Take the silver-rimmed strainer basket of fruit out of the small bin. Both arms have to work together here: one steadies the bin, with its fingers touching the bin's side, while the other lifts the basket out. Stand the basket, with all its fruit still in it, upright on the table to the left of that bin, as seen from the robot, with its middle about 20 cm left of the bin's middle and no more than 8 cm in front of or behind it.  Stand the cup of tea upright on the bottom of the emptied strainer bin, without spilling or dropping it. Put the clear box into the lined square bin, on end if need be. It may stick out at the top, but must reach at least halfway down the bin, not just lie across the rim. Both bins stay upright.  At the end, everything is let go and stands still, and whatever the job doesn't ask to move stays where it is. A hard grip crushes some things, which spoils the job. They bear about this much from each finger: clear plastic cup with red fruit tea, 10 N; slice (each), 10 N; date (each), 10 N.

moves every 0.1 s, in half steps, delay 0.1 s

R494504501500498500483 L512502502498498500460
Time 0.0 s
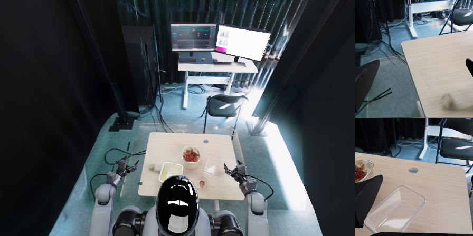C546 R592754385482527594598498520099e591766231 L421760393530528591595501469099e403769241

R488508503498496498483 L525502507496498499460
R474518505496490499488e546464494 L558502515490496497460e467496530
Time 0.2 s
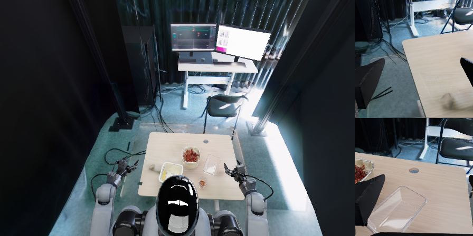C546 R591754385481527594598497521090e592765231 L422760394528530591595501470079e403769242

R463524509494484497500e562452496 L581506520486492498460e425474548
R447542509489478495500 L609506521484496500465
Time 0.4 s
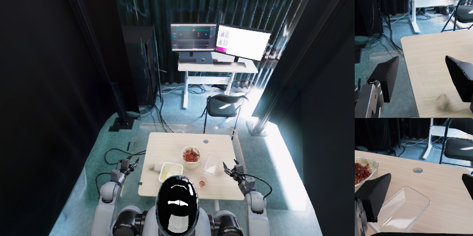C546 R588755386477529593597497525082e596762231 L427761396525534591597498474051e398768246

R437544512491476495500 L616510522482494498478
R431546515489474495500e571458534 L618508524482494498492
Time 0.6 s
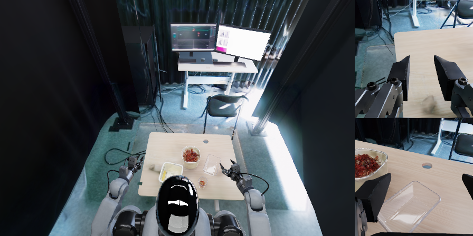C546 R582759387470532590594496533082e603758233 L438762399522539589597495478028e388764256

R430546517489472495500e580450544 L620510525480494499500e453492705
R431550515489472495500 L618508528480492500500e505514715
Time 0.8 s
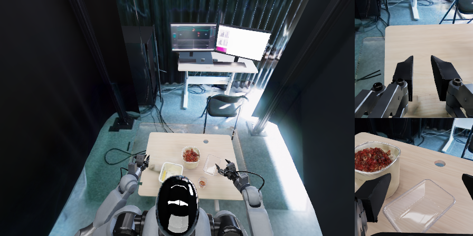C546 R575763389462536585591496542082e610755236 L449764401520546587598492482024e382763274

R431550513489474495500 L615506530482492500500
R431548515489472495500e570456576 L617504532481494496500
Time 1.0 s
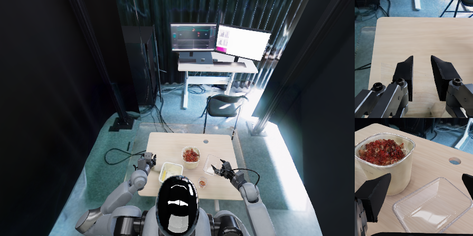C546 R568769390454540580586496551082e617751242 L461766404516553583599491487024e384765295

R432548517487468494500e576444591 L613508532481492496500e571484683
R446552519489474493500 L609508535482490498500
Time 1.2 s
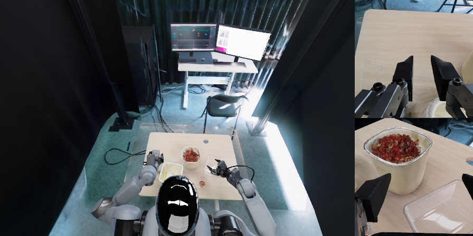C546 R560773392447543573580497560082e623747250 L473767406515559580599488490024e393768314

R452550522494482497500 L603512534480490500500
R455558524494486499500 L588520541478482505500e539236699
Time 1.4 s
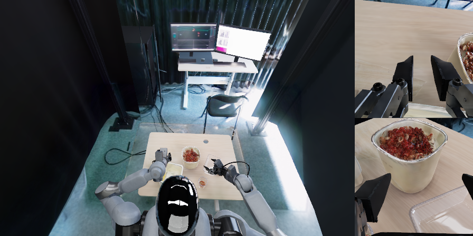C546 R555778394442546567574497567082e628744259 L486767408517564575598484492024e394753335

R455560528494488497500e504516568 L591524549478480505500e592294656
R465554527496492499500e499518557 L581524550487486506500e603390598
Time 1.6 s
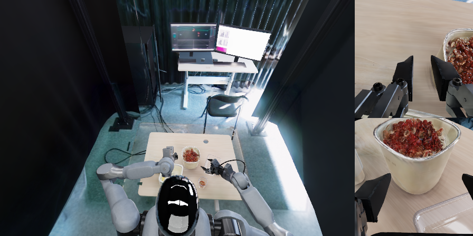C546 R550783397439548563571498571082e629745265 L497770410513570570599483499024e399732352

R475544523498492498500 L570530542492490503500
R484532516498494498500 L547532520492494501500
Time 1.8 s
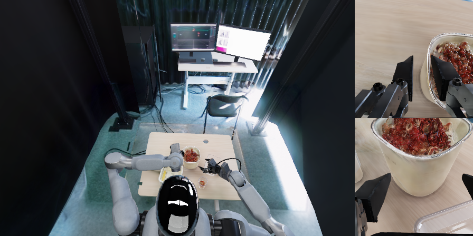C546 R547788399437549560568498573082e629747270 L505772415510573568599484503024e409722362

R491518511 L530522512496496500500e537474520
R497510504 L509512507e516470512
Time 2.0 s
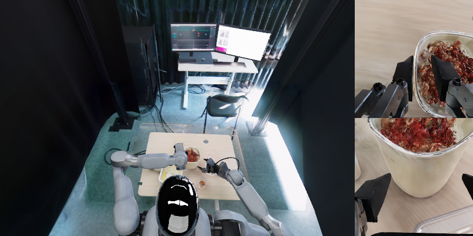C546 R545791401436550559567498574082e628749273 L510775416508575566599484505024e415722364

R498504502 L502500504
hold
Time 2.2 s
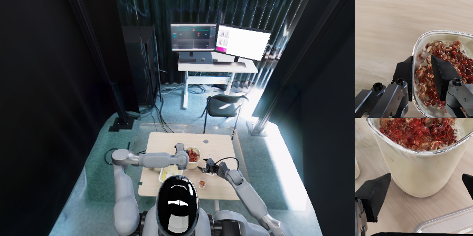C546 R545792401436550559567498574082e627750274 L511776417508575566599485506024e416719365

hold
hold
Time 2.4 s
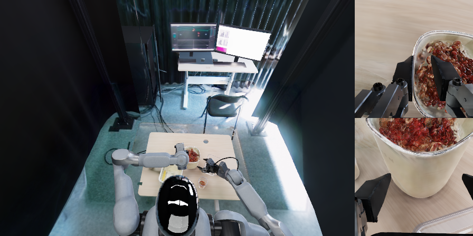C546 R545792401436550559567498574082e627750274 L511776417508575566599485506024e416719365

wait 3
R491512507 L500512500
R480522517 L498524500
R474526519 L496544497e498486500
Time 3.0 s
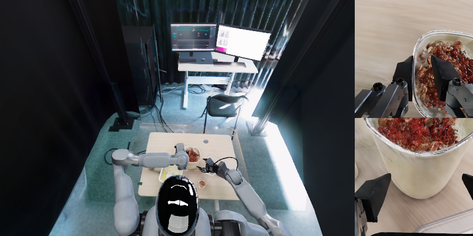C546 R543793402436550559567498574082e626752275 L511777417508575566599485506024e416719365

R474524521 L496556497e498484502
R480518519 L492546501
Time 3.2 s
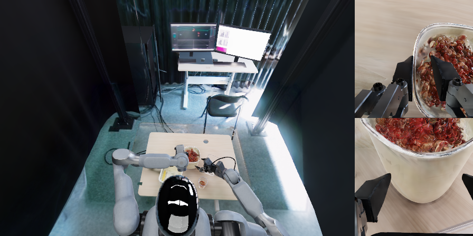C546 R541796404436550559567498574082e624755277 L511782417508575566599484506024e416718365

R486510516e497504523 L496536500
R490504513e500498520 L500528498e502488504
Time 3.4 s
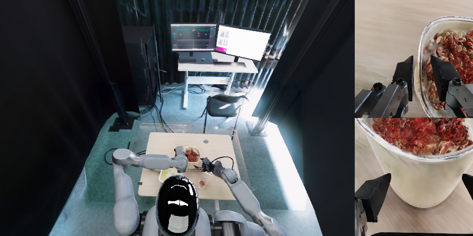C546 R539797406436550559567498574082e623757279 L510787417508575566599485506024e416718365

R489502511 L500526498e505478505
R493502507 L500510502
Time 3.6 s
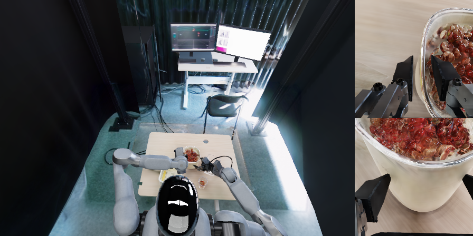C546 R538798407436550559567498574082e623756281 L510790416508575566599484506024e416717366

R496500502
hold
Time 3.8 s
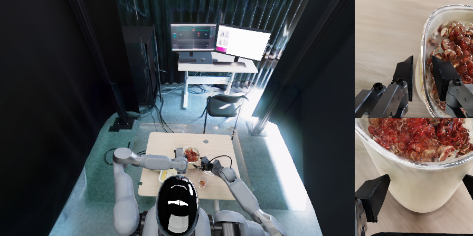C546 R537798408436550559567498574082e623757282 L510791417507575566599485506024e417716366

hold
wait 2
L500500500500502500477
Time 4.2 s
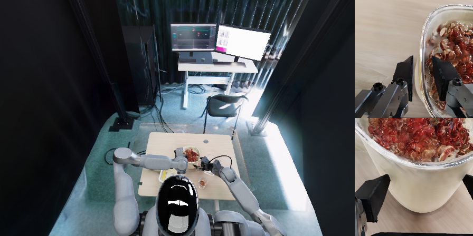C546 R537798408436550559567498574082e623757282 L510791417508575566599485506024e417716366

R498500500 L500500500500502500477
L498500500498500500487
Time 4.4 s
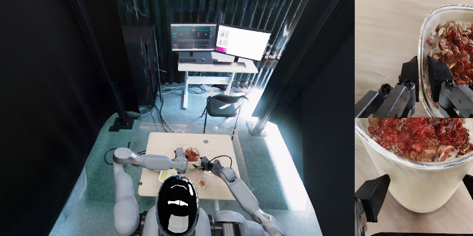C546 R537798408436550559567498574082e623757282 L510791417508575566599485505012e417716366

L500500500500500500491e502482504
L500500500500500500491e502482504
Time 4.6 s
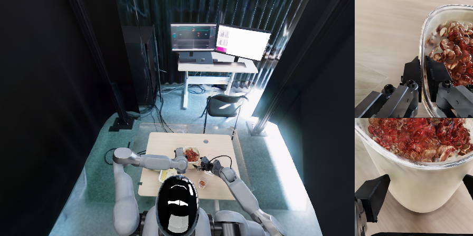C546 R537798408436550559567498574082e622757282 L510791417508575566599485506010e417716366

L500500500500502500491
hold
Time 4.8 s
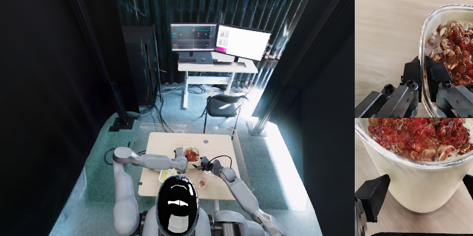C546 R537798408436550559567498574082e622757282 L510791417508575566599485505010e417714366

hold
hold
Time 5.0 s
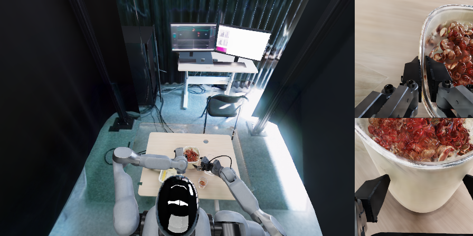C546 R537798408436550559567498574082e622757282 L510791417508575566599485505010e417714366

hold
hold
hold
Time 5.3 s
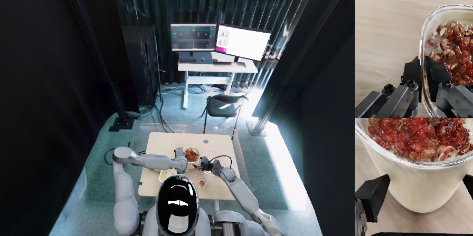C546 R537798408436550559567498574082e622757282 L510791417508575566599485505010e417714366

hold
R498500500 L500486500
R498500502 L500470500
L502450500
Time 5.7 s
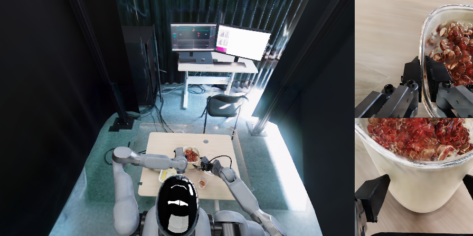C546 R537798408436550559567498574083e622757282 L510790417508575565599485505010e416713366

R500500502 L504438501e504444503
R500500504 L495426505e496430499
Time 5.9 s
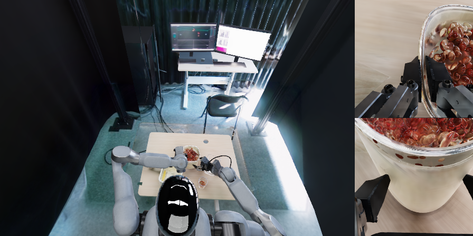C546 R536798408436550558567499574083e622757282 L510785416508576565599485505010e416709366

Re509488509 L487416510
Re511486509 L446442517
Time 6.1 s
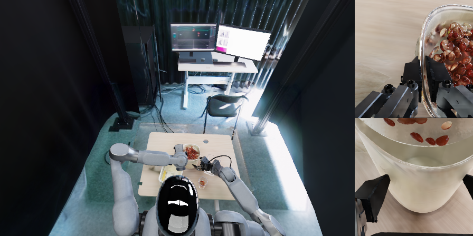C546 R536798408436550559567499574083e622757282 L509778416509576565599485505010e414703366

R500500500 L412470523
L384492525e402486444
